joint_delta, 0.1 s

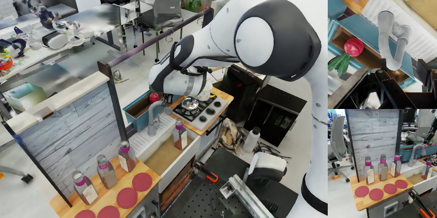R joints -25 30 5 -117 25 168 -82, 634 -234 258, 38 0 -93, -58 78 -24, 50. Camera 153 295 919, 48 -52 -71, -74 -68 0

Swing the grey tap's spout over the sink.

R469527528525512518463499
